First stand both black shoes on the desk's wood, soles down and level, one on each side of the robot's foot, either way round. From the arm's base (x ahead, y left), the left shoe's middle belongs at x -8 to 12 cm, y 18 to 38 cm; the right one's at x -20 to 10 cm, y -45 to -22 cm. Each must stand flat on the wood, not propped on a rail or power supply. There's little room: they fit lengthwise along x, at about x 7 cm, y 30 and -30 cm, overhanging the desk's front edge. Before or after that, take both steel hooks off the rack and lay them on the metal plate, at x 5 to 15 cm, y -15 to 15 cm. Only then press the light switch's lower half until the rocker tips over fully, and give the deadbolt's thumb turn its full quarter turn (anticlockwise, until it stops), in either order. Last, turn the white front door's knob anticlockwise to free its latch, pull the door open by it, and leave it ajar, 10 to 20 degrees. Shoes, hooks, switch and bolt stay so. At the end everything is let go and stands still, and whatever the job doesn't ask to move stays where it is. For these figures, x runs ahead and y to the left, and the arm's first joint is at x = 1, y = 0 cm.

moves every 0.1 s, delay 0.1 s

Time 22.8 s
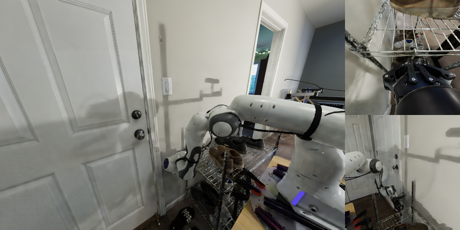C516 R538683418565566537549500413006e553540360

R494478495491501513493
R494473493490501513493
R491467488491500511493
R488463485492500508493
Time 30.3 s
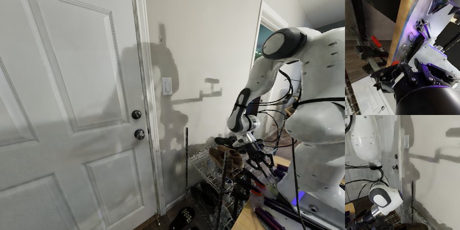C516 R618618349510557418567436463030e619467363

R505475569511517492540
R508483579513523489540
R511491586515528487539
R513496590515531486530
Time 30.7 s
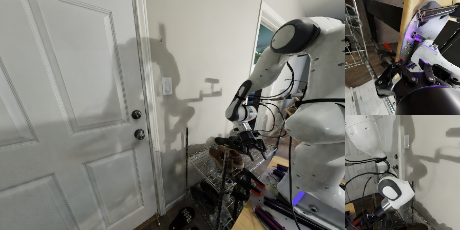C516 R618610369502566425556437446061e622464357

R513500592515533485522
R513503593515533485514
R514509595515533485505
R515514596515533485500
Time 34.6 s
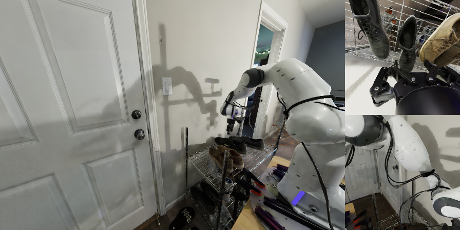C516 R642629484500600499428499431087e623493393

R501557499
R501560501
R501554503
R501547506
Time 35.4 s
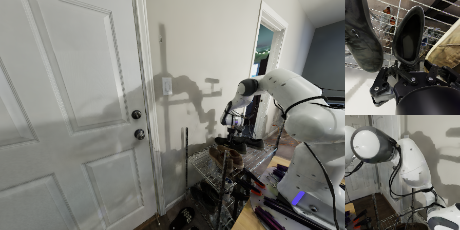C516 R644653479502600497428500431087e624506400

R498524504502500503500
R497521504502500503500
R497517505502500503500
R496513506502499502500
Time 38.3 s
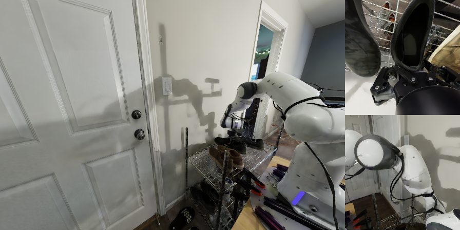C516 R644659479500600499428500431084e625509401

R508423470
R508408470
R505401472
R502400471
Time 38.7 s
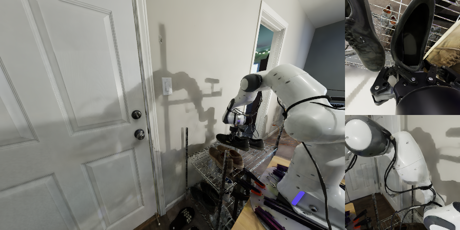C516 R647644476499600502427501431084e625498395

R500417472497499500490
R499434474497500499490
R500458475497500499490
R501476478497500498490
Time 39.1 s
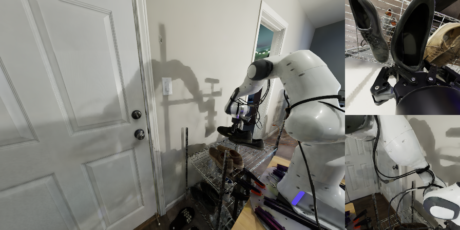C516 R647622474497600502428500431084e625484385

R502486480497500498490
R502489482497500497490
R502488485497500497490
R502487487497500497490
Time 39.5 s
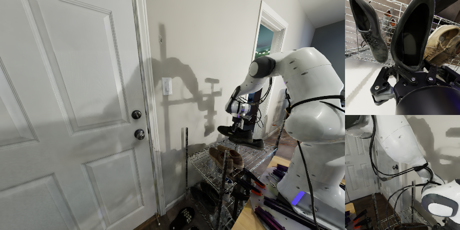C516 R647621472497600501428499430084e625481383

R501487489498501498490
R500489492
R500493495
R500498497
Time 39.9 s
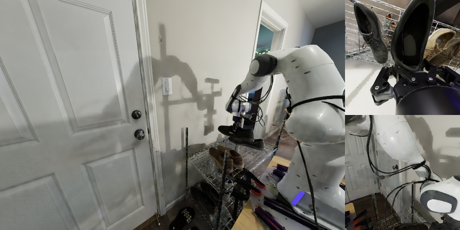C516 R647618469500600500428499430084e624479381

hold
R501503501
R501503502
R501502503
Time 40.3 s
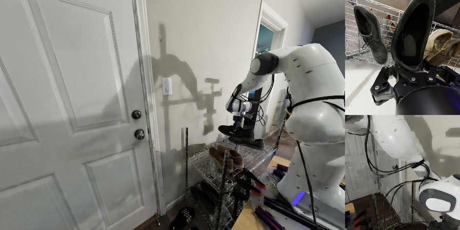C516 R647617468499600499428499431084e625478380

R501502503
R501502503
R501502503
R501502503
R501502503
R503501497
R505500490
R511496473500501500490
R517493456500502500490
R522486436501502500490
R525480422502502501490
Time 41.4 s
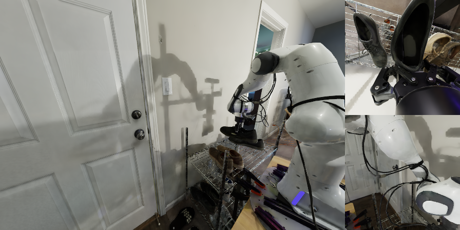C516 R651618462500600497426498433084e625476378

R525475412503502501490
R524473408503502502490
R523475406503501502490
R522477407504501502490
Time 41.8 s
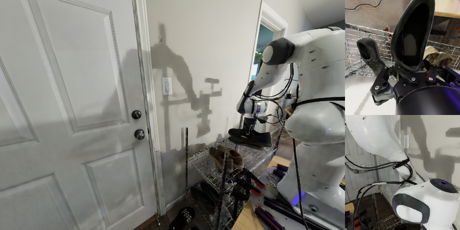C516 R661615440501600496423498436084e629468365

R522482409504500502490
R522486410505500502490
R522489412505500502490
R522492414505500503490
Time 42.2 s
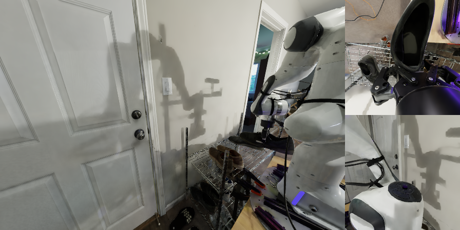C516 R670612416502600495422498438084e633461350

R520494419506500503490
R518497425506500502490
R511503439506499502490
R505509452506499501490
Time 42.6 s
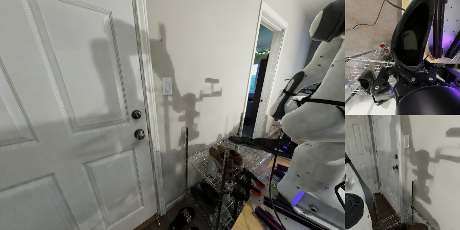C516 R679612390500600494420497440084e638458333

R499515472506498501490
R496520485505498500490
R496520494503498500490
R498520499
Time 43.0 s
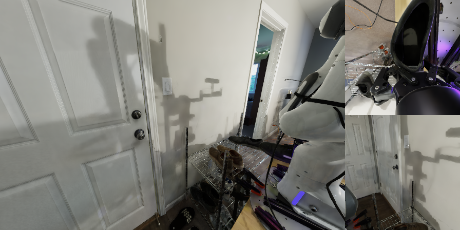C516 R681616377499600498420498440084e639458328

R500516501
R502512501
R504507501
R505503501
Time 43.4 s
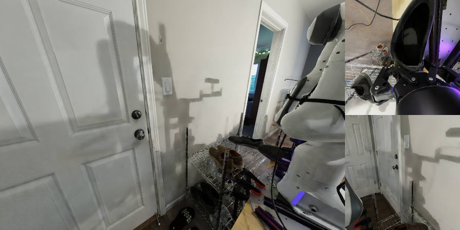C516 R679621377498600498420497439084e640459336

R505500502
R505500503
R505500503502499499514
R504500502
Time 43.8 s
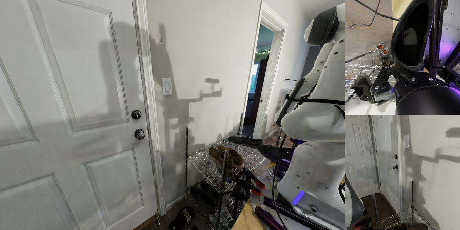C516 R680621377498600498421498439084e640459337

R502500501
hold
R499501499
R499501499
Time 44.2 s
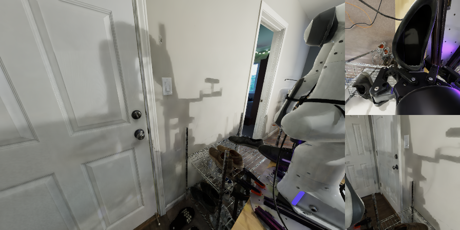C516 R681621377499600499421499439087e640459338

R499501499
R499501499
R499501499
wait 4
R499498500
R499496500
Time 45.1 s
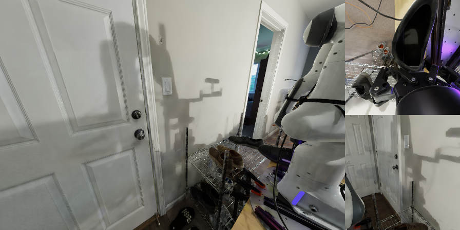C516 R681621377499600499421499439087e640459338

R499490500
R499485500
R499474500
R498464501
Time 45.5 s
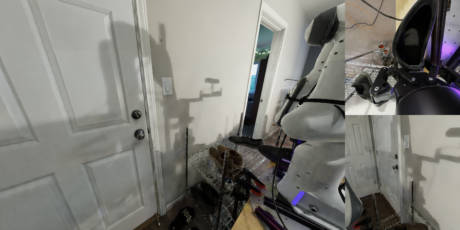C516 R681620377500600498422499437087e640459335

R496453506
R495445511
R497448524
R500454534
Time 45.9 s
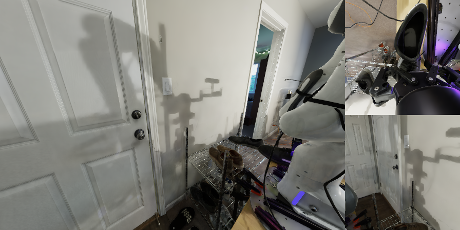C516 R680610380498600499422498438087e637458321

R504471551
R506487566
R509502578497502499500
R514513584495501498500
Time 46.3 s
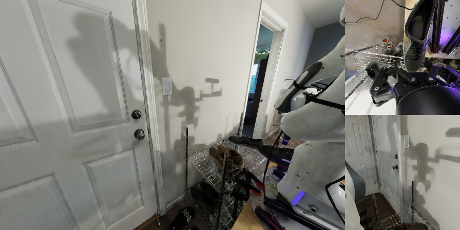C516 R679601396498600505421501438087e636458319

R519520587494500497500
R523524590494499497500
R524527591494497497500
R522529591495495497500
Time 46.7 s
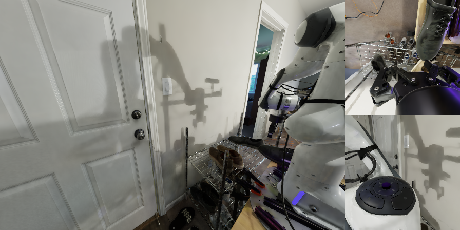C516 R681603422498600504421501439087e635461346

R519531590495493499500
R516532590495491500500
R516533589495490501500
R517533589496489501500
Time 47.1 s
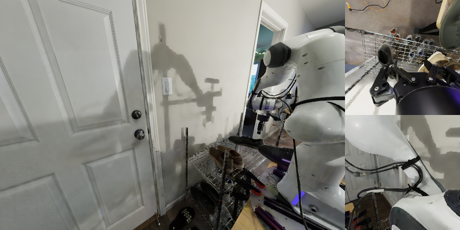C516 R684610449501600503425502433087e632472371

R517534590497489502500
R517534591497489502500
R516532584497490502500
R516529578497491502500
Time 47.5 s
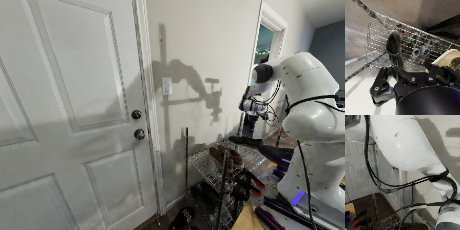C516 R687619474502600501434502425087e634488388

R514523560498494502500
R514517545498496502500
R513510527498498502500
R511504514498499503500
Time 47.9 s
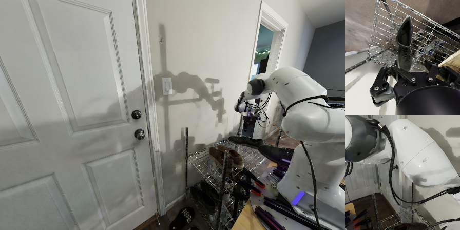C516 R688625491502600501439502421087e637503398

R510499506498500503500
R508497501498501503500
R507496499498501502500
R506497498
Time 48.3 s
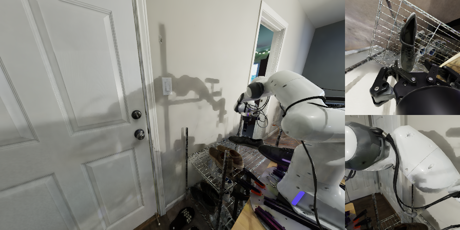C516 R689627495501600501440501420087e639508400

R506498497
R505499497
R503500498
hold
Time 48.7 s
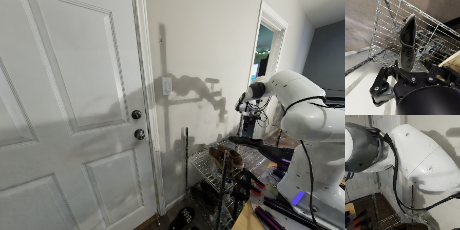C516 R691626494499600500440499420087e641508399

hold
hold
hold
hold
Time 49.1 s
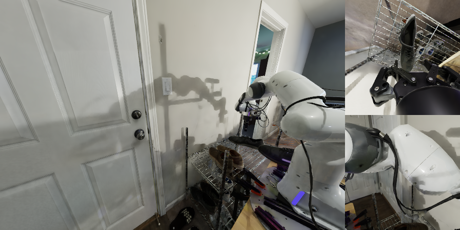C516 R691626494499600499440499420087e642508399

hold
R501509500
R501517500
R501533501
R502546503
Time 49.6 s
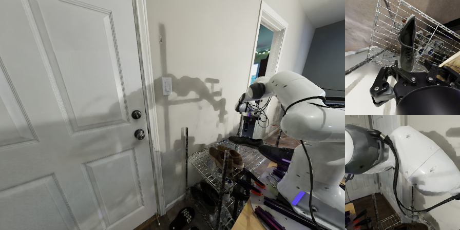C516 R691628493499600498440498420087e642510400

R504553505
R505555506
R507548505503501500500
R507540505504501500500
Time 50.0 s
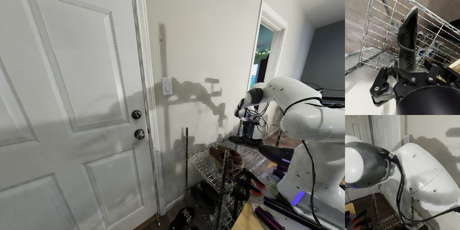C516 R691643492500600496440497420087e643518402

R507531504504501500500
R506525504504501501500
R504521503504501501500
R503520503504501501500
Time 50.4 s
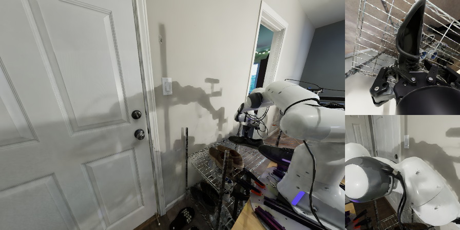C516 R692652491500600496440497420087e644525403

R503516503504501501500
R502514503504500501500
R501509504503500501500
R500506505503500501500
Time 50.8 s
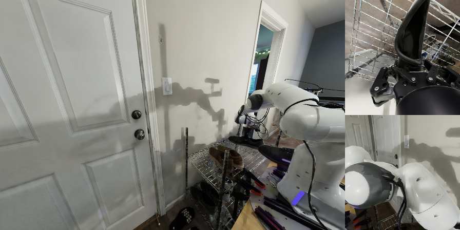C516 R693657490500600496440497420087e645528404

R500503505503500501500
R500502505503500501500
R500502505503500501500
R500502505503500501500
R500502504503500501460
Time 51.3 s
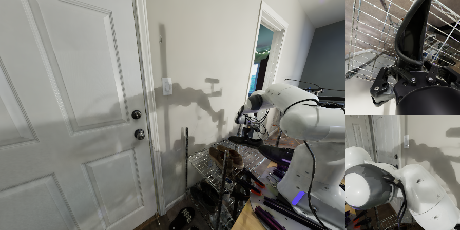C516 R693658490500600497440498420087e646528404

R500502503502500501460
R501501501502500501460
R500501500501500501460
R500501500501500500460
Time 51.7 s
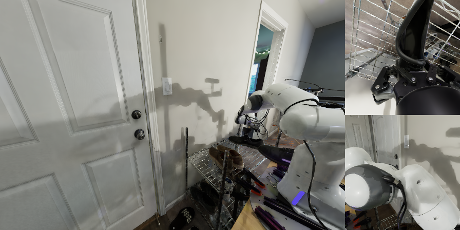C516 R693658491499600499439499420080e646529404

R500501500500500500460
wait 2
R500498499
R500495499
R499484496
R498473494
R496455490
R494437486
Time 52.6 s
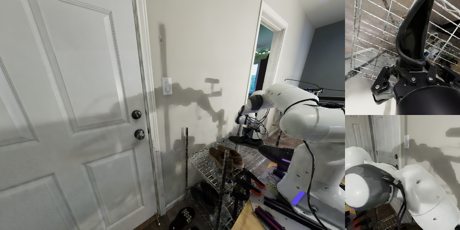C516 R693658491500600500440500420080e646528404

R492419484
R491407482
R490405479497500500490
R491406476495499500490
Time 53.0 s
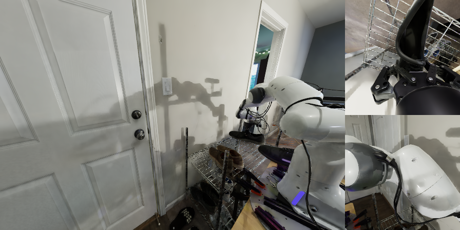C516 R694640493499600504439503421080e645515401

R492423475494499500490
R493440475494499500490
R494462476494500499490
R496477477494500499490
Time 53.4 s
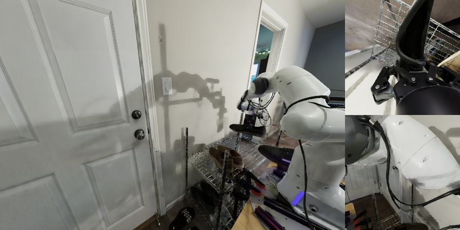C516 R692621492498600504440502420080e642502396

R497486478494500499490
R497488480494500498490
R498486482495500498490
R498484485495500498490
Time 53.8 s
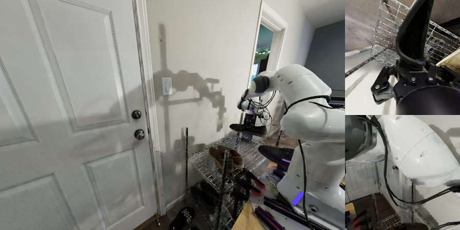C516 R692620490498600503440501420080e642500395

R498484487496501499490
R498487491
R499493494
R500499497
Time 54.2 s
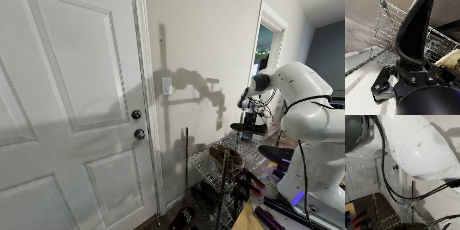C516 R691616487499600500440499420080e640497394

R500503499
R500504501
R501503503
R501502504
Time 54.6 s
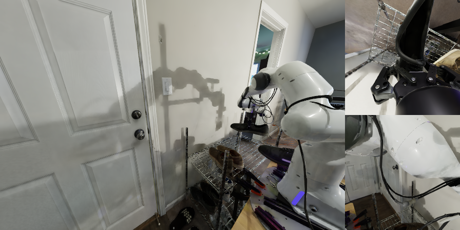C516 R691615486499600499439498421080e640496393

R501502504
R502502504
R502502504
R502502504
R502502504
R496498501
R490494497501501500490
R474484488501504500490
R459474478501507500490
R441461464501509500490
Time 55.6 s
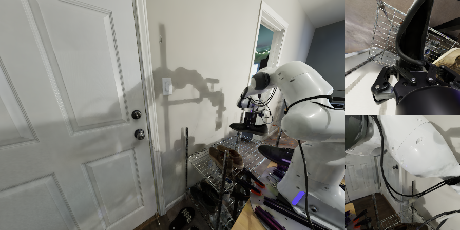C516 R689615486499600499438498421080e639496393

R429450453501511500490
R422445444501512500490
R419443439501512501490
R419446435501512501490
